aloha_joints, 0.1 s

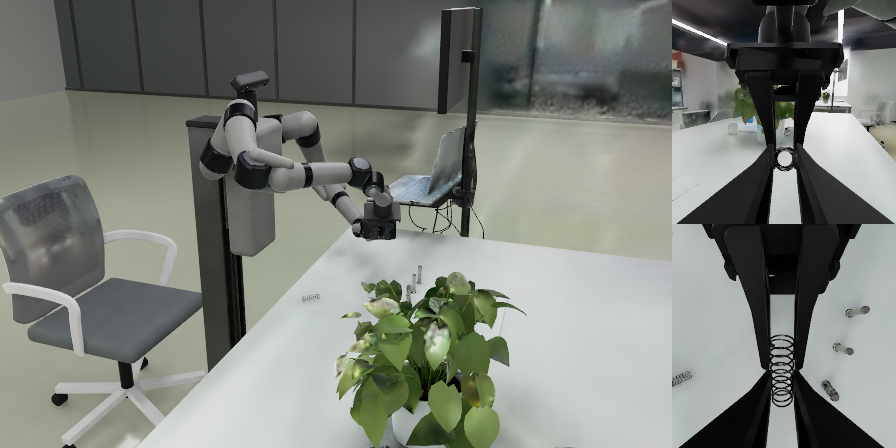R joints -57 48 -58 -111 8 27 -71, 422 -48 190, -13 39 -91, 95 30 -1, 16. L joints -7 43 -43 -103 42 -37 -39, 414 -23 196, 29 -89 35, -95 -30 1, 17. Camera 851 -1664 828, -31 89 -34, 94 33 0
[-0.120, 0.746, -0.752, -1.797, 0.726, -0.639, -0.675, 0.18, -1.000, 0.831, -1.010, -1.938, 0.140, 0.474, -1.239, 0.18]

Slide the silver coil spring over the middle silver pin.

[-0.211, 0.857, -0.792, -1.894, 0.689, -0.483, -0.576, 0.12, -0.890, 0.859, -0.929, -1.882, 0.234, 0.313, -1.224, 0.11]
